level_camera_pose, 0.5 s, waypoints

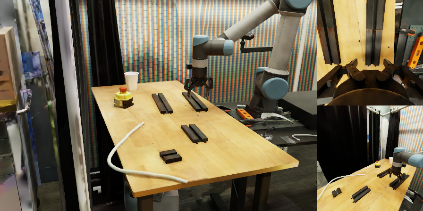R 203 462 1466, 0 100 0, 98 0 20, 85. Camera 530, 0 33 94, 100 0 0
R551615616500600500598500520085

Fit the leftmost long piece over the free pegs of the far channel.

R535616582500600500598500522085
